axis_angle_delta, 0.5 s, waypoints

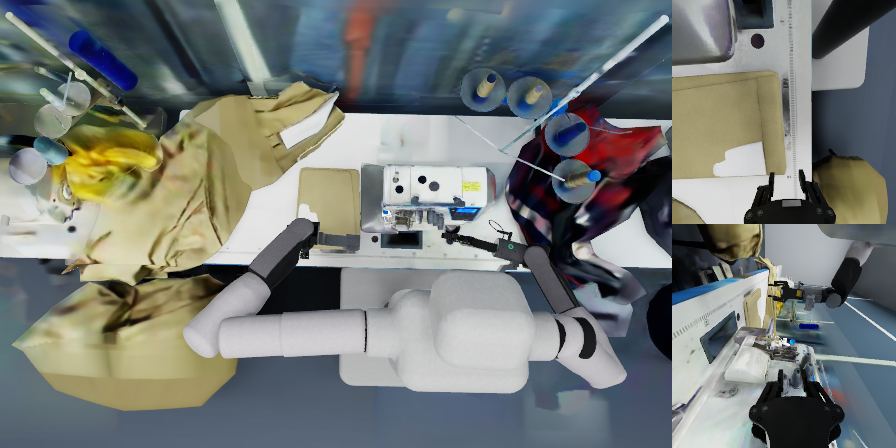R 248 -61 158, 24 97 -2, -7 4 100, 25. L 215 352 67, -1 6 -100, -100 2 1, 38. Camera 79 250 1416, 15 1 -99, 3 -100 0

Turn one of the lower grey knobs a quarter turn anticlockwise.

right position: -0.3 1.3 -1.3; rotation: -0.18 -0.74 0.64 5.3; gripper: 2.4
left position: 0.0 0.1 -0.9; rotation: 0.28 0.76 0.59 0.2; gripper: 3.8
